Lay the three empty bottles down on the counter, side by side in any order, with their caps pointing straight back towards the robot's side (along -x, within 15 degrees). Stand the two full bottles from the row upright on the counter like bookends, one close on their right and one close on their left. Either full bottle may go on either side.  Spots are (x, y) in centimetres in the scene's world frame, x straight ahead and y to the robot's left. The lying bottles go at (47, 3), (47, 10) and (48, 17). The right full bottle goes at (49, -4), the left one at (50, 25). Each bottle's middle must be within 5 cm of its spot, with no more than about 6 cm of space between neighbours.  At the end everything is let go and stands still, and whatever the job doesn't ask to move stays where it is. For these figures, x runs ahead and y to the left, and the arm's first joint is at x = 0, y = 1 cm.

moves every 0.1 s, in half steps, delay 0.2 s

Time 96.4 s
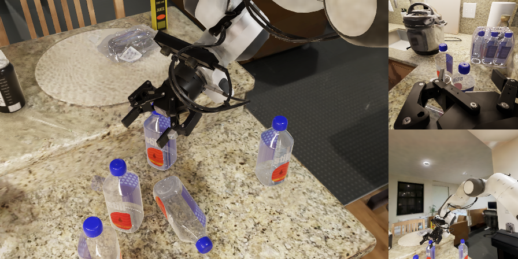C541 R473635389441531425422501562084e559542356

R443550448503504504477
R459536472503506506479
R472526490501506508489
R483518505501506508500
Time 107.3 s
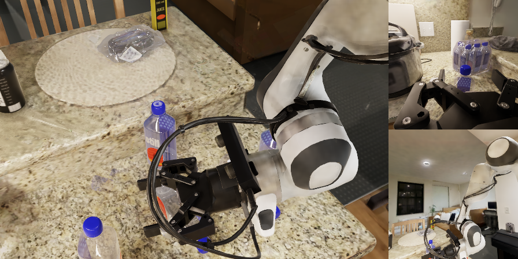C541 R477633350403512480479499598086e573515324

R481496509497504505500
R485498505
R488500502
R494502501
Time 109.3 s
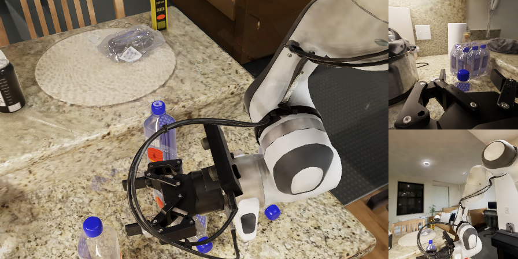C541 R467634350402509482482500598077e567519328

R439550496501500496479
R460536502501500496488
R478524504
R488516504
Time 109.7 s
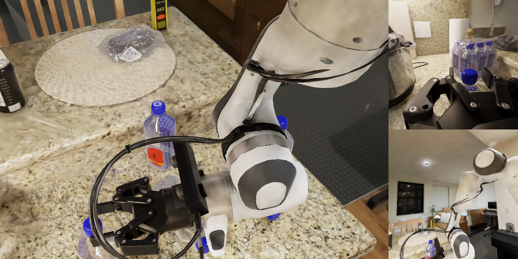C541 R457641347402509481481501598053e559524333

R492512501
R494510501
R494510501501502496460
R494508499502502498460
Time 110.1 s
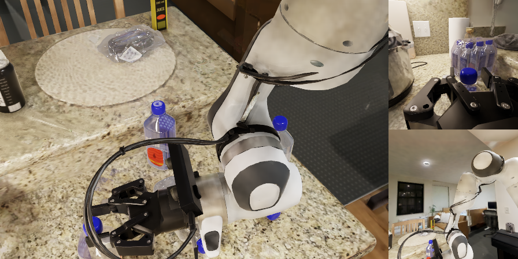C541 R456642348402509481481501598053e558525333

R496506501502500498460
R498504502500500500460
R501488504500500500467
R503474504500500500468
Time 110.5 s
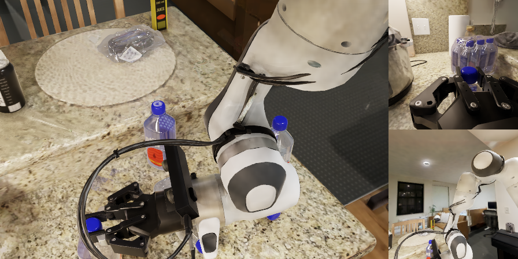C541 R455643348402511481481500598032e558525333

R504458501500500500468
R504442499
R506442499
R510446496
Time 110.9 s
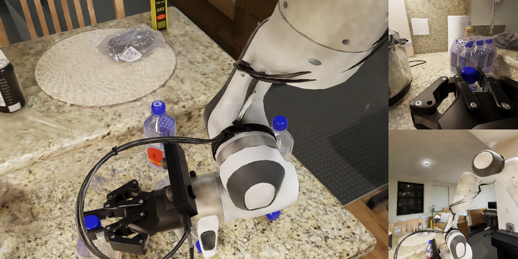C541 R455641349402510481481499598032e559524333

R513460492
R515472490
R516480489
R515482490
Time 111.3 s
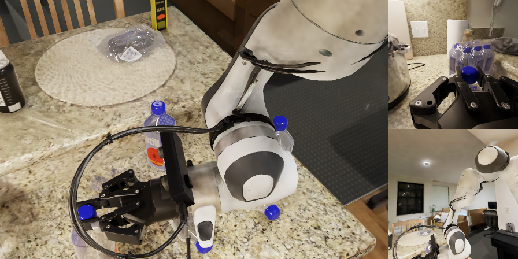C541 R454637349402510482481498598032e561522330

R515482492
R513482492
R513482492
R509486494
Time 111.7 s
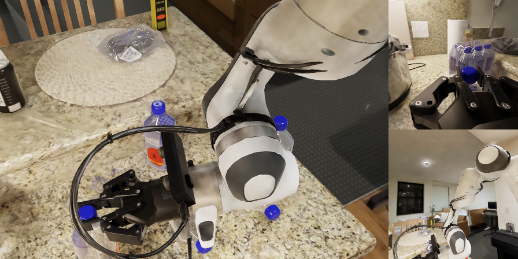C541 R455636349402511481481499598032e561521329

R506492497
R504498499
hold
R500504500
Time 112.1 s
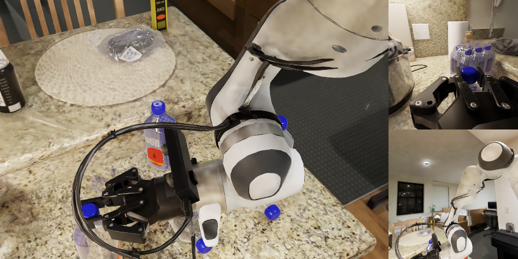C541 R456634348402510482481500598032e563520328

R498504500
R498504500
R498504500
R498504500
R498504500
R498504500
R498504502
R496504503
R511500508513490496490
R524498512525478490490
R542492522544464483490
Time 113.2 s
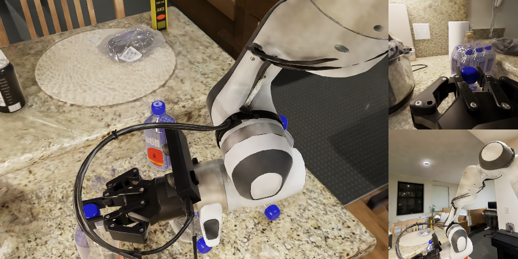C541 R457634347403511480480499598032e564519328

R553482530557456479490
R560474531565454477490
R561468527569452477490
R560472521571454476490
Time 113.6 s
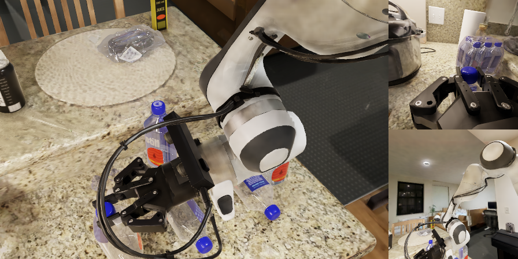C541 R464636351411529464458481588032e568517326

R557476517569456477490
R561484516569456477490
R563494514567456475490
R571510515565454473490
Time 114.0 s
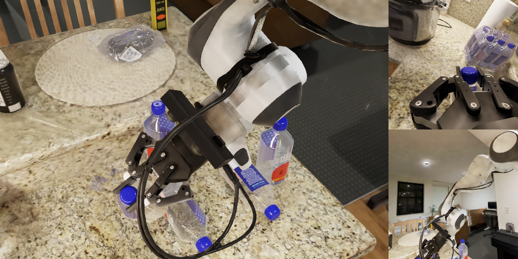C541 R474634356427555459434461564032e574513319

R581522515562454472490
R596544515558452468490
R606562515553452467490
R614580514551448465490
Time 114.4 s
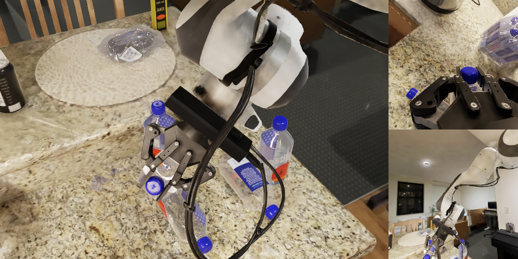C541 R486637363447578467416457532032e578511314

R616594514549444466490
R613602512547440468490
R609608511546436468490
R600610506546436472490
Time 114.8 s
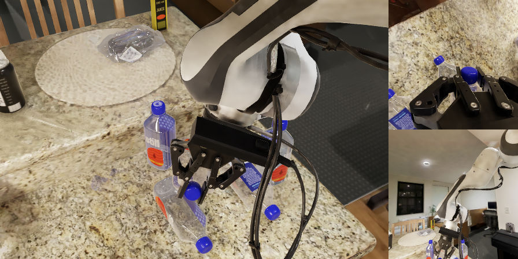C541 R503650368472594480404471499032e578511314

R592608503546436474490
R577606498541440479490
R564606494536446482490
R543596491524464488490
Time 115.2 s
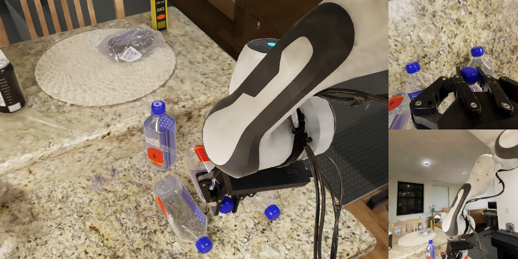C541 R518665372490599499407490464032e574513318

R527588492513478492490
R513566492505488495490
R507546495504494497490
R502528500
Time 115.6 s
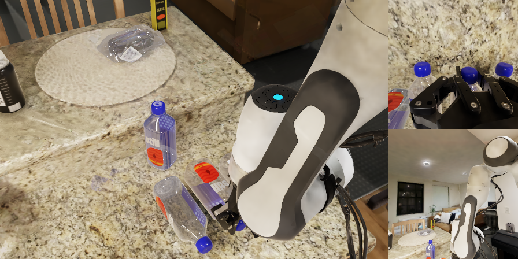C541 R524677371494599508414499450032e567517325

R500514500
R500508500
R500506500
R502506498
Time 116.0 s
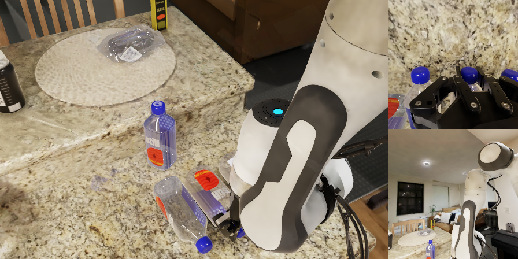C541 R524680371494599509414499449032e563519327

R502506498
R502506498
R502506498
R502504500
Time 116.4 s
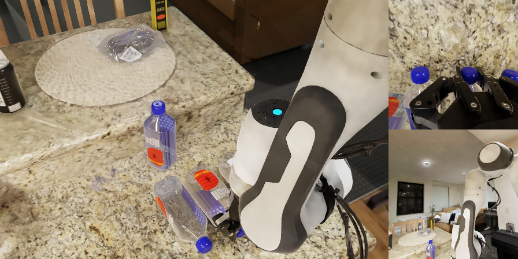C541 R524680371494599509414500449032e563519327

hold
hold
hold
hold
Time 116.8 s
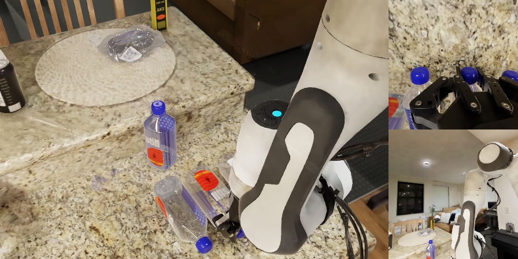C541 R524681371494599509414500448032e563520327

R500500500498500500525
R500498500498500500525
R498468502498500500540
R495436505498500498540
R475400530494500499539
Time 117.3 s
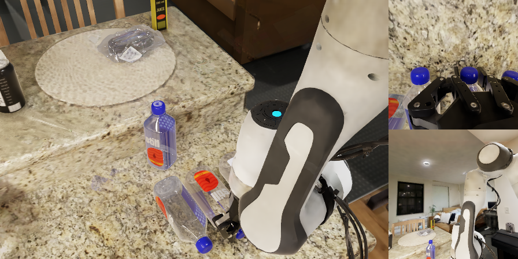C541 R524681371494599509414500449047e564519326

R456368556491500497530
R431354584490500500522
R420352604490498500513
R417362613492498499505
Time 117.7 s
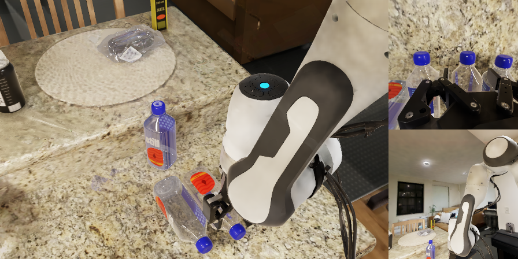C541 R517668378496600507414500449082e569516322

R413376613492498499500
R410388610491496497500
R408396608491496497500
R405404611491496497500
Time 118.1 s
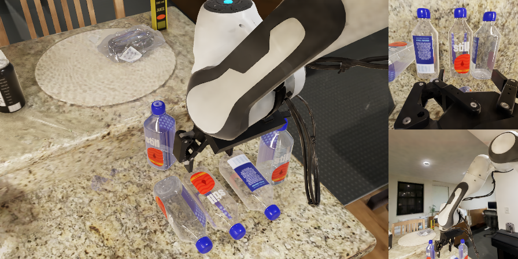C541 R505646396496600505413499450086e572514321

R403408613491496497500
R403416611491496495500
R402422609491496495500
R415460589489494496500
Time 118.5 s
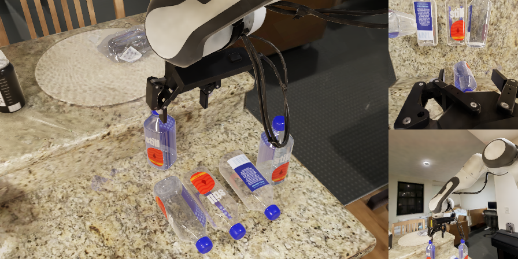C541 R493631413498600505413500451086e567518327

R426496571489494496500
R450522543491494497500
R465532520492494499500
R478522504492494501500
